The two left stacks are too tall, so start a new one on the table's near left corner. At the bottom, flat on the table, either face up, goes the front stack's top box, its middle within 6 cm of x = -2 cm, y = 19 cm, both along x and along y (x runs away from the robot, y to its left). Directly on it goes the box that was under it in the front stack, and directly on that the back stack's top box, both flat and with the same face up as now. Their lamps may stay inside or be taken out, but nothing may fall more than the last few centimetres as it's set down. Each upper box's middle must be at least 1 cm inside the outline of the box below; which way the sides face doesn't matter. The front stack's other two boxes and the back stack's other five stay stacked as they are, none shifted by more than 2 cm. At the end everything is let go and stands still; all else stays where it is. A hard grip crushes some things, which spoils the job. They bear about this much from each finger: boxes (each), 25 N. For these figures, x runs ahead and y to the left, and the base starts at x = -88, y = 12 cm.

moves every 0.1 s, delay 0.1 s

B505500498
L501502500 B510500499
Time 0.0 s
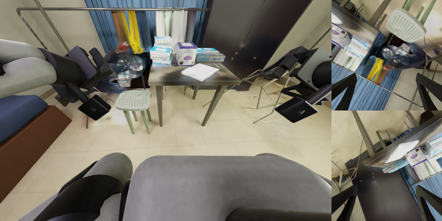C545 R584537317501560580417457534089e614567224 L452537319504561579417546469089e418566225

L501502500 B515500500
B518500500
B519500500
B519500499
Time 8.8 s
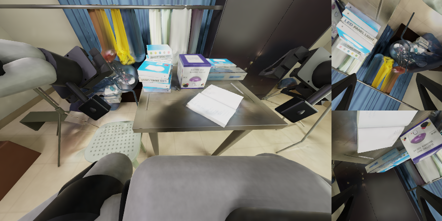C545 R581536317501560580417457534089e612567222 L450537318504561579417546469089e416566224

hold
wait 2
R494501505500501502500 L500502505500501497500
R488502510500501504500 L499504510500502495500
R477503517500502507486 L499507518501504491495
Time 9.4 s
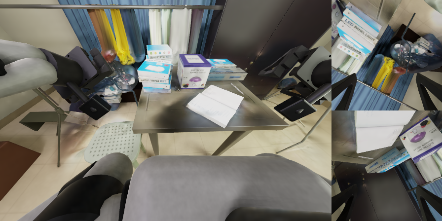C545 R580537317501560580419454535089e612566223 L450538319507561579418549470089e416567224

R472504522500503509486e509494519 L498507522502505489495e498508511
R473504521500502508493e509492519 L498507521501505489500e497508512
R474501520501502507489 L499502520503505490495
R473501522501502508489 L500503522503505490495
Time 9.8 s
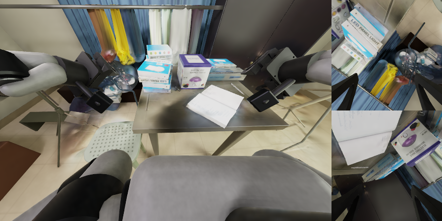C545 R569537326496559581427443538069e615562228 L450541328522557579425562477082e415568227

R470507523499502509494 L497507524501505488500
R481506514499501505500 L500503514501503493500
R480505514500501505489 L499503514501503493495
R476503519500503508488 L500504520502505490495
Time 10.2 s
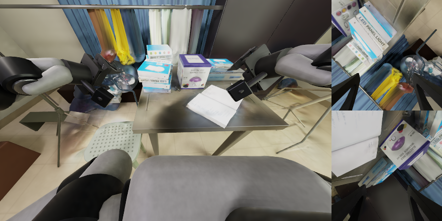C545 R561539333492558581436435541058e618553235 L449543335534553578432571481077e413568230

R469506523499502509494 L498509525501505488500
R480504513500500504500 L499503514501503494500
R481505514500501505489 L500502514501504494500
R477504520500503508489 L499504520502505491500
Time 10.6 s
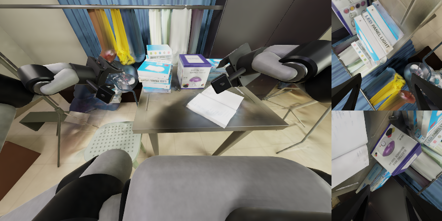C545 R552539340489557582444428542046e619545244 L449546343545546576441580486074e411566233

R469507523499502509494 L498509525501505489500
R480504514500501505500 L500504514501503494500
R480504514500501506488 L500502514501504494491e496497513
R476504519499502509488 L499503520502505490491e495493517
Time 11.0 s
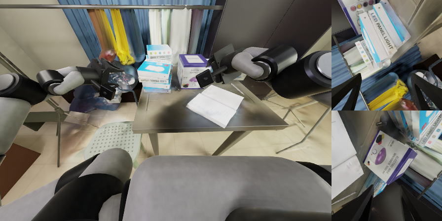C545 R543540348486554583453422543034e618537256 L449549350555540573451587490070e409563238

R468508523498502510494e487466539 L496506525501505488496
R479508513498501505500e491473524 L499502514501503494500
R480500512501501504489 L501502515501503495496
R474497517502502508489 L500503520502505490500
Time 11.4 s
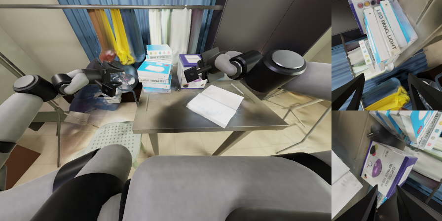C545 R535543355482554582464419546022e614529267 L448551357564531571463593493064e407559244

R468504522500502510494 L498509525501506489500
R479508512498501505500e485484521 L499504514501503495500
R480507512499501505492e484484520 L501500515502504495495
R478501518501502507492 L500502520502505490495
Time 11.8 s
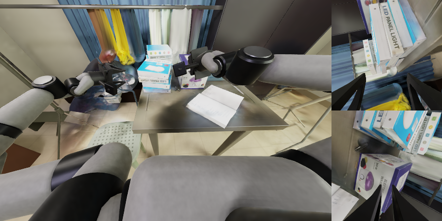C545 R526544362479552583474415547010e607525277 L448553365571520567476597497059e406549252

R474503519500502508500 L498509523500505491500
R484509510498502505500 L501503513501504496500
R488506505499500503496e489489509 L502503513501503497500
R491501505500500503500e491485505 L501505513501504494500
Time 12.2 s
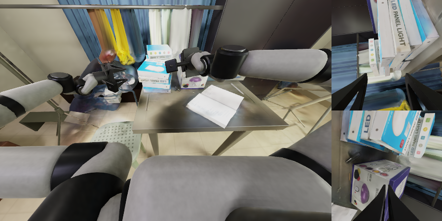C545 R515545373475551583482414547000e600522291 L444553376576510565486599500056e406537267

R493497507500501502500 L500509514499503494500e511509525
R493498505 L502511510498503494500
R494500503500500502500 L500516508497502495500
R495501502 L500511506499502496500
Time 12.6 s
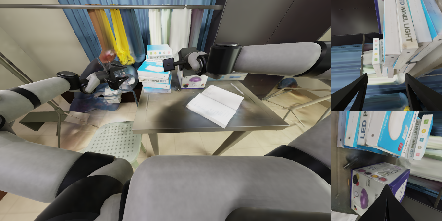C545 R513544375475550583484413547000e597518292 L443556381578506562493600500056e409539274

R498501501e496487500 L501506505500502496494
R498502500e496489497 L501505506500501496494
R499497500 L501505506500502496500
R498499499 L501503506501502496500
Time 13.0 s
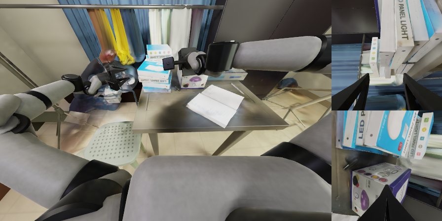C545 R513544375475550583485413547000e596516292 L443556384580502560498600500050e411544278

R500504499 L501504504
Re499499500 L501505501e501500501
Re499495500 Le500496500
R499495500 Le500495500
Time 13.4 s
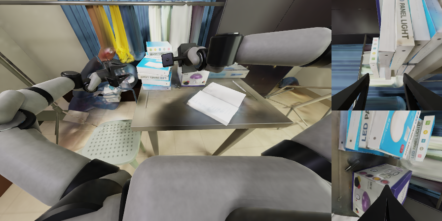C546 R518544373475550583485413548000e601518289 L450557383581500559499600501050e418546279

Le500494500
Re500496502 Le500494500
Re500495502 Le500494499
Le500492499
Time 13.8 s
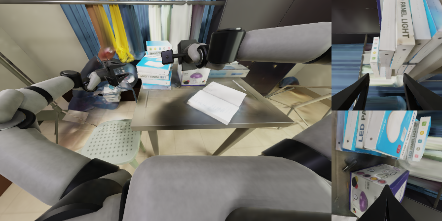C546 R518542373475549583485413547000e601516288 L450556383581499559500600501050e418546279

Le500491500
Re500495503 Le500493500
R501502501e500496503 Le500494499
Le500493499
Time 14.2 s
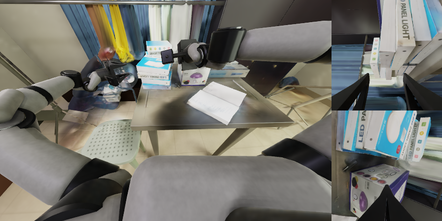C546 R518542373475549583485413547000e601516288 L450556383581499559500600501050e418546279

L499498501e500491500
Re500496503 Le500493500
Re500496503 Le500494499
L499502499e500494499
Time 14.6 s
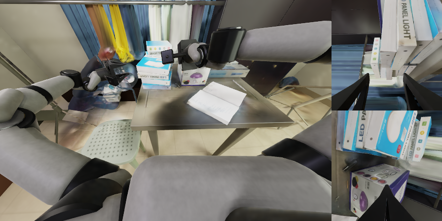C546 R518542373475549583485413547000e601516288 L450556383581499559500600501050e418546279

Le500492499
Le500492500
Le500493500
Le500493500
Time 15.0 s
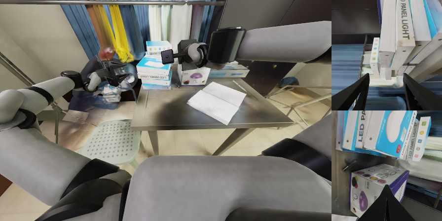C546 R518542373475549583485413547000e601516288 L450556383581500559500600501050e418546279

Re500496502 Le500494500
Re500496502 Le500494500
Le500494500
Le500493500
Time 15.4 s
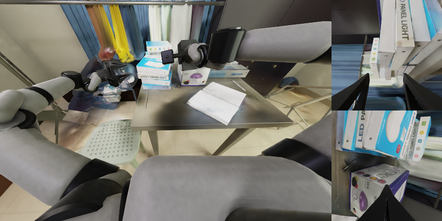C546 R519542373475549583485413547000e601516288 L450556383581500559500600500050e418546279

Le500494500
Re500496502 Le500495500
Re500496502 L500503500e500495500
Le500494500
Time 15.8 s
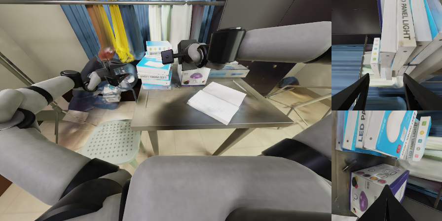C546 R519542373475549583485413547000e601516288 L450556383581499559500600500050e418546279

L499498501e500492500
Re500496503 L501498501e500493500
Re500495503 Le500495500
L499502500e500493499
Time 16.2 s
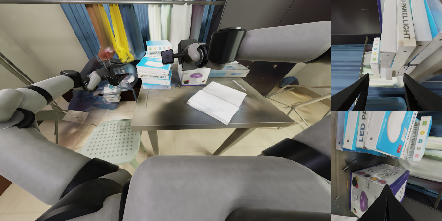C546 R519542373475549583485413547000e601516288 L450556383581499559500600501050e418545279

Le500491500
Re500496503 L501498500e500493500
Re500496503 Le500495500
Le500494499
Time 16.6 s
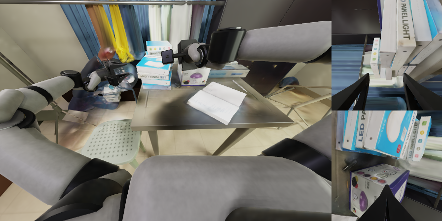C546 R519542373475549583485413547000e601516288 L450556383581499559500600501050e418546279

Le500492500
Re500496503 Le500493500
Re500496503 Le500494499
Le500493499
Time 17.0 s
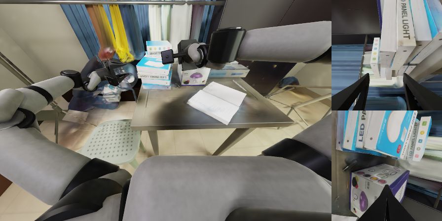C546 R519542373475549583485413547000e601516288 L450556383581499559500600501050e418546279

Le500491500
Re500496502 Le500493500
Re500496503 L502501499e500494499
Le500494499
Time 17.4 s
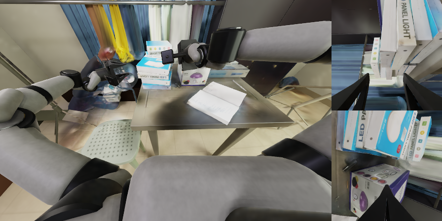C546 R519542373475549583485413547000e601516288 L450556383581499559500600501050e418545279

Le500492500
L500498501e500492500
hold
hold
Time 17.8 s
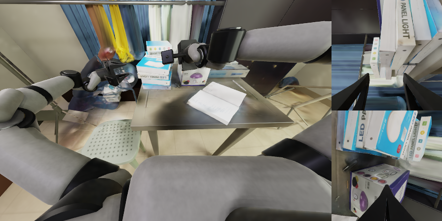C546 R519543373475550583485413548000e601516288 L450555383581500559499600501050e418546279

R499503506 L501502499
R498507512
R496514522
R494521529
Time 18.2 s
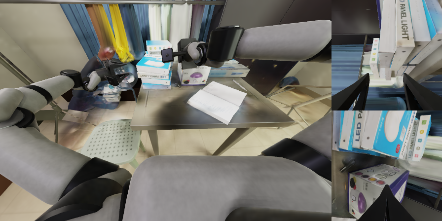C546 R514538377475549584486413547000e595512290 L446550383581500558500600501050e413540279

R494520524
R492519523
R490519527e482500515
R494518523e483499512
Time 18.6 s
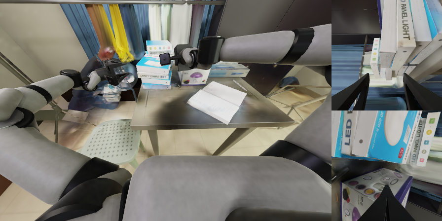C546 R512545389475549584486413547000e589513295 L446550383581500558500600501050e413540279

R491516518
R488510518
R491508514
R491511508
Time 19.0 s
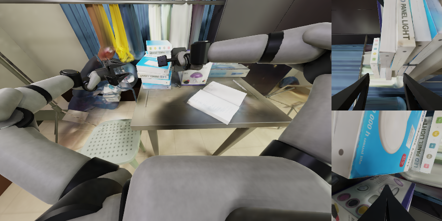C546 R508549395475549583486413547000e584514300 L446550383581500558500600501050e413540279

R487507507
R488503505
R489503502e489495503
R490502501e490495503
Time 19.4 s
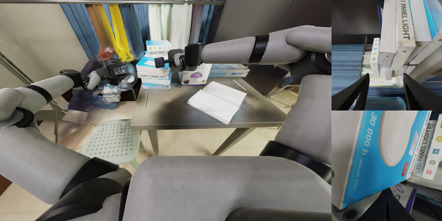C546 R505551398475549584487413547000e580515302 L446550383581500558500600501050e413540279

R489503500
R489501499
R492503499
R495508501
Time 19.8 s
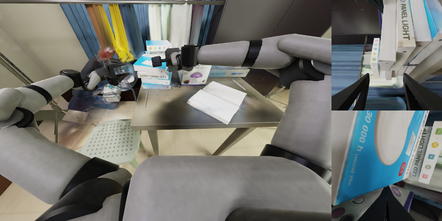C546 R501550398475549584486413547000e579520303 L446549383581499558500600501050e413541279

R494507500500498500500 L500503500
R494502499 L500506499
R496503499500500500500 L501502499e499521498
R495501500499501500500e493514494 Le499524497
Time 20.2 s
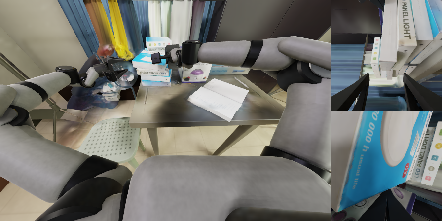C546 R505548396475549583486413547000e582523300 L450547381582501557499600500050e416541276

R495502500e492516492 L497499501
R495500500e493512493 L496504501
R496503500e495510495 L501497499
R496501499 L502494499e499502500
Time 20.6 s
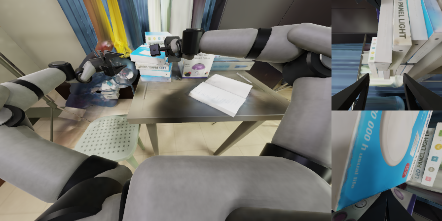C546 R502540395474549583487413547000e579519300 L447541381581500558500600500050e413540276

R498502500 L501495499e499496500
R498499500 L502493499
R499495501 L502490499
R499495501e500494499 L499496500e500495500
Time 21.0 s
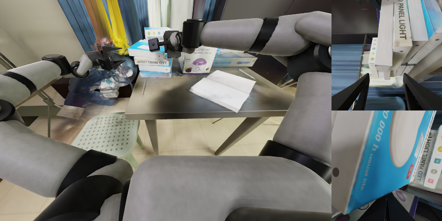C546 R502532393473550583486413548000e581512298 L449529378581499559500600502050e416532272

R500498500e501492501 L499502500e500492501
Re502490502 L501498499
R500495501 L501492500
R499494501 L498496501
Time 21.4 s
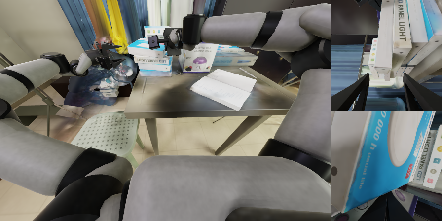C546 R504536395474550583486413548000e582515299 L450534380581499559500600501050e417536274

R499498501e502495502
Re503494503 L500505500e500497501
Re503492504 L499505500e500495500
Re503491503 L501498500
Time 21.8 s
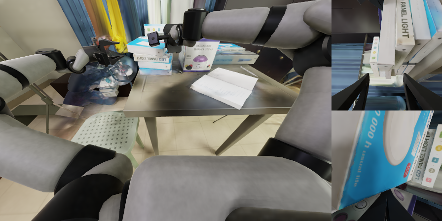C546 R504531397474549583486413547000e581512300 L448532382580501560500600499050e417532276

Re503491504 L503492499
Re503490504 L501497500
Re503490504
Re503491504
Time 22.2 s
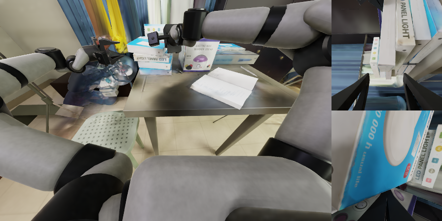C546 R504531397474549583486413547000e581512300 L449530382581500559500600501050e417531276

Re503491504
Re503491504 L500502500
Re503491504 L500503500
Re503491504
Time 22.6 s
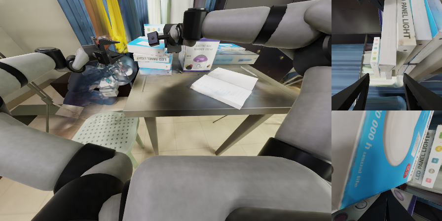C546 R504531397474549583486413547000e581512300 L449530382581499559500600501050e417531276

Re503491504
Re503491504
R502497494500500500506 L502502501
R504494488 L504501503
R508488479 L509501505
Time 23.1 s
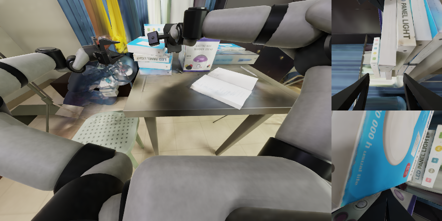C546 R504531395474550583485413548000e582511299 L450530382581500559500600501050e417530277

R510483472500499500500 L512500508500501500500
R509484478 L510500506
R515486480501495501500 L510500507e503507505
R521490477500491500500 L510501508e503508505
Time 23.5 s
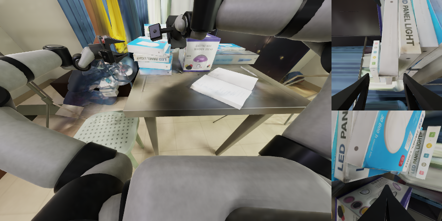C546 R508525386471551581484414548000e589510293 L455529384582499557500600501050e419529279

R517491485501494500500 L505504506
R520489489502493501500 L505504506
R522492483501486500500 L506502506
R532492482501484500500 L507502507
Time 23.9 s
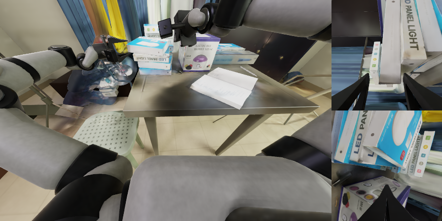C546 R513521377457550575475414544000e601513286 L458529386582500557500600501050e420530281

R536491484501486501500 L505502506
R534498486499487501500 L503501504
R530499486500487500500 L500500503
R521501493500493500500 L499499502
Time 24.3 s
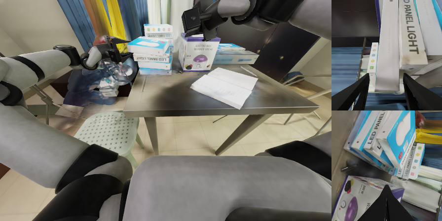C546 R524516369441550564466413536000e611520277 L460530388582500557499600500050e420530282

R516501498500497501500 L499499502
R511503497499496500500e505502493 L499499502
R509504499e504501495 L499500502500500500495
R506502501 L499500501500500500495
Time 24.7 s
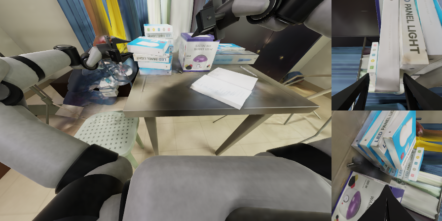C546 R530518370439551561466414537000e614523274 L459530388582500558500600500048e421530282

R499499498 L500501500500500500491e500505500
L500502500500500500491
R499501499 L499502500499500501491
R499501499 L498500500500500500491
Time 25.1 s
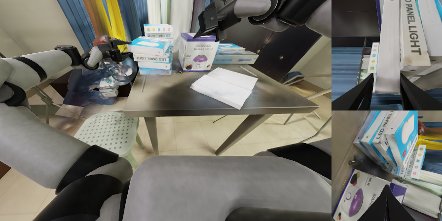C546 R530517369439550561465414537000e615523274 L460530388582500557500600500035e421530282

L499500500500500500491
L499500500500500500495
L500500500500500500495
L500494496500500500495
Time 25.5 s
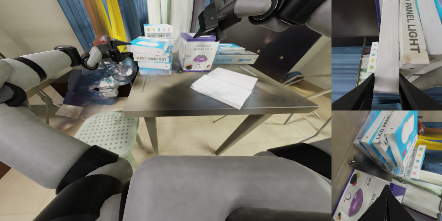C546 R530517369439550561465413536000e615523274 L460530388582500557500600500035e420530282

L499491493500500500505
L498489492
L499491496
L500491497
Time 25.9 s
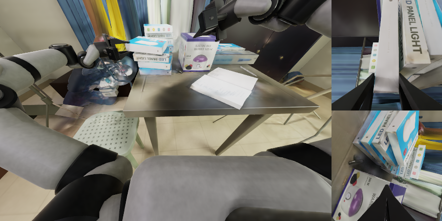C546 R530517369439550561465413536000e615523274 L459527386582501557499600499034e419530280

L501492496
L500491495
L499490495
L500490496
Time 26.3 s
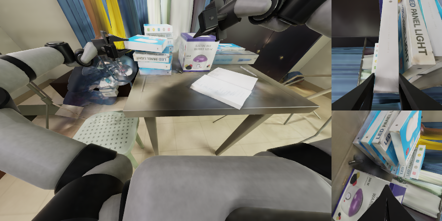C546 R530517369439550561465413536000e615523274 L459525385582501557499600499034e418529279

L500492496
L501495498
L500497499
L501498500
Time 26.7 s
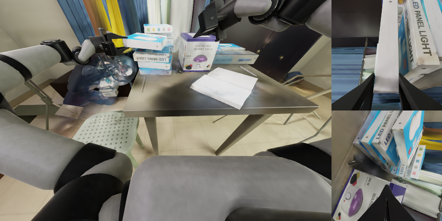C546 R530517369439550561465413536000e615523274 L458523384582501557499600500034e418529278

L501498500
L501498499
L502498499
hold
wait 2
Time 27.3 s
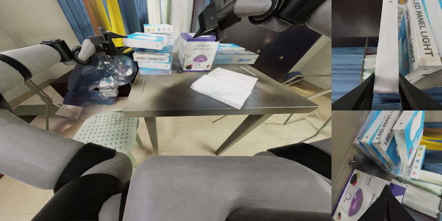C546 R530517369439550561465413536000e615523274 L459523384582501557499600500034e417530277

hold
L500500494
L500501488500502500500
L500500475501504500500
L502499465501505501500
L501497473501504500500
